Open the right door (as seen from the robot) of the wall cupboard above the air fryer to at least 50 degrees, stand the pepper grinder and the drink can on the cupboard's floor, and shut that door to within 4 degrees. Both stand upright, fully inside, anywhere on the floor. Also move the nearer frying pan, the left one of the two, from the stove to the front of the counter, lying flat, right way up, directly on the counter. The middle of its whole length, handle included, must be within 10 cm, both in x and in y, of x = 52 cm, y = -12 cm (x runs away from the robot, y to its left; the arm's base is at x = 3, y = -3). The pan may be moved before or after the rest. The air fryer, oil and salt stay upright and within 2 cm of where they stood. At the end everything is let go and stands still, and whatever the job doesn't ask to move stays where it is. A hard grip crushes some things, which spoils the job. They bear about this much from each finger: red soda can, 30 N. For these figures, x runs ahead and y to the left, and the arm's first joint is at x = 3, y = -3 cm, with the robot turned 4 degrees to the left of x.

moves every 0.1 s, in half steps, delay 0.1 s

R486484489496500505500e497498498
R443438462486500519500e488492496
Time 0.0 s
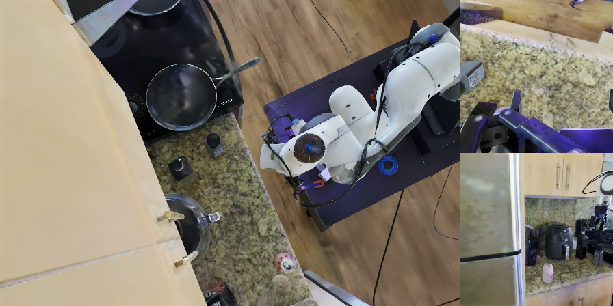C579 R537800294493600500560504420088e642741359

R386364425467500540500e474484488
R335276393452502561500e459476482
R370312417461502546500e460476483
R358262413454502551500e448470476
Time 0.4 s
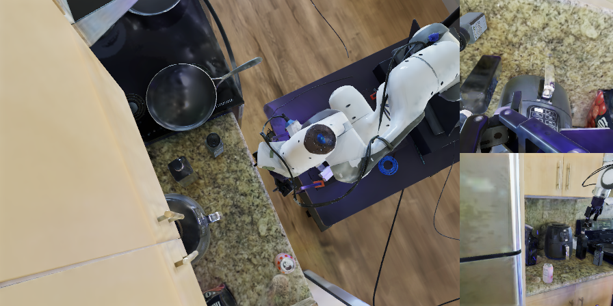C579 R519777283467593482559505419088e640740358

R349214412446504562500e439466472
R378268429456502549500e446472475
R388236443453504552500e442472474
R401224456454504555500e442474474
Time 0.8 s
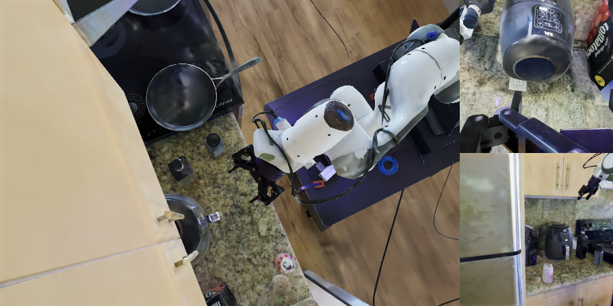C579 R501741274442573464556504418088e635737356

R427284468463502542500e453480480
R444300478467502538500e456482482
R460352483472500527500e464486485
R472398484480500517500e472490491
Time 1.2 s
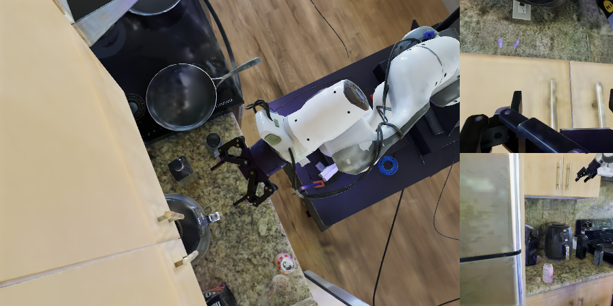C579 R491709271427551454554503416088e631734353

R482444487487500508500
R488472489493498502500
R493484490494498501500
R494486491494498501500
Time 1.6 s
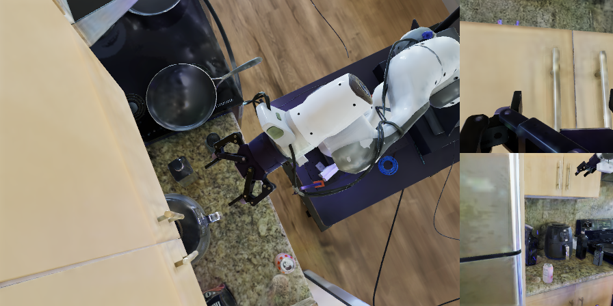C579 R490704271425547453554502416088e629734352

R494486491494498501500
R497488490494498501500
R499492492
R499496494
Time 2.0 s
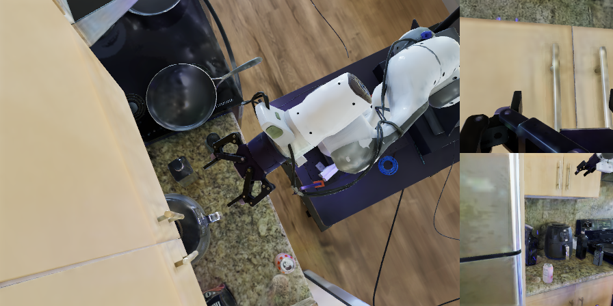C579 R489703270425546452554501416088e628733352

hold
hold
hold
hold
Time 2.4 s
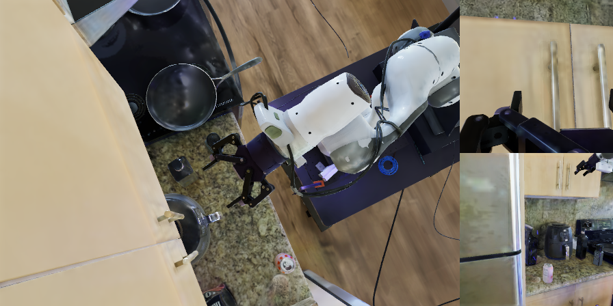C579 R489702270425545451555500416088e627733352

R478500486496500505460
R456498469492500511460
R434500455491500516460
R426506452492500514472
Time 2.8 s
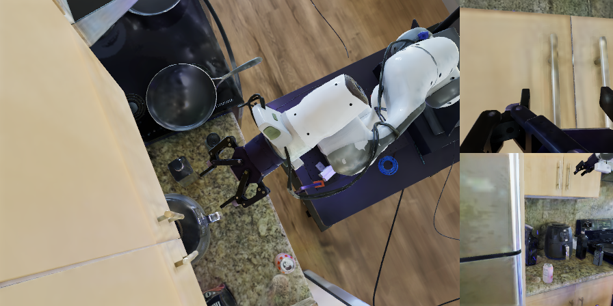C579 R485700267423540450555500416058e625732351

R431510456493500512487
R454508471497500508500
R466500479496500505500
R474494485
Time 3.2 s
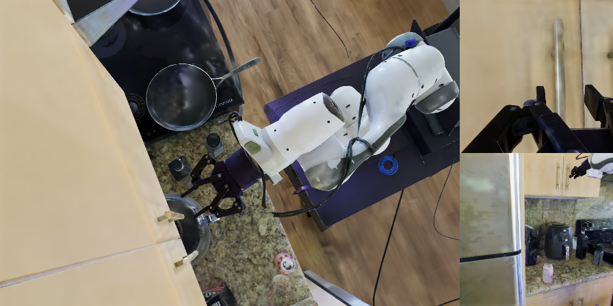C579 R476703261421535449554500416045e619731347

R475490486
R475492486499500504500
R477494488
R478498489
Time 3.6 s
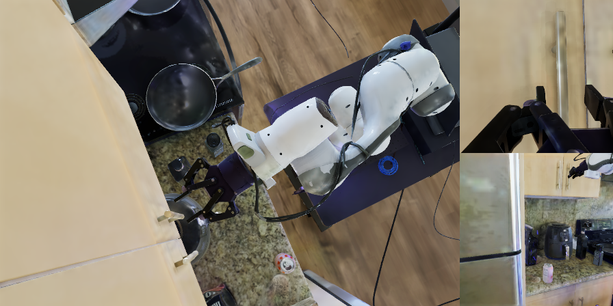C579 R473702258421533449554499416045e615730345

R480498490
R482498491
R482496491
R485496494
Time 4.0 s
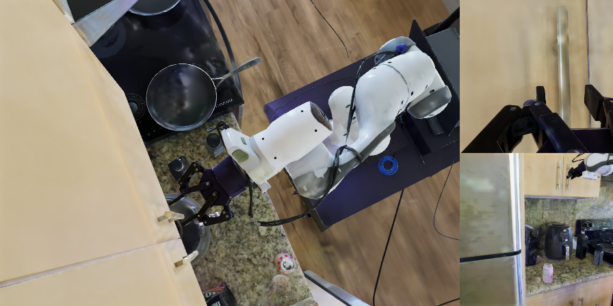C579 R470702257421533449554499416045e613730344

R490496497
R493496500
R496496502
R498496503
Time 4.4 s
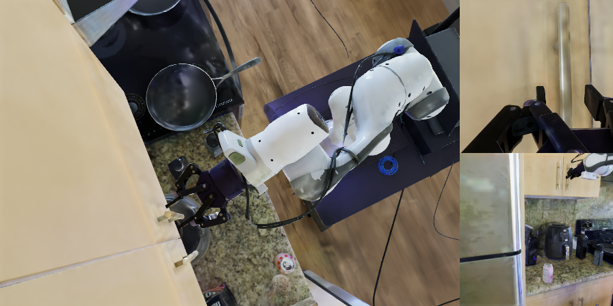C579 R469702256421533449554500416045e612730343

hold
hold
hold
hold
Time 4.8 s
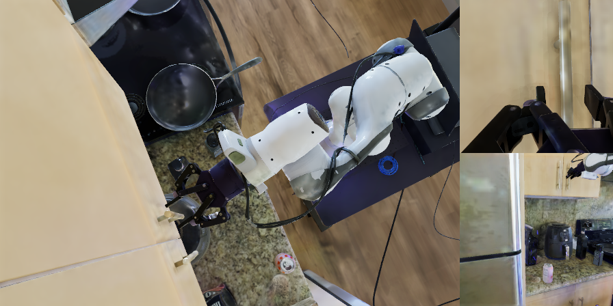C579 R469702256421532449554499416045e612730343

hold
R500502500500500500460
R500502500500500500460
R500500500500500500460
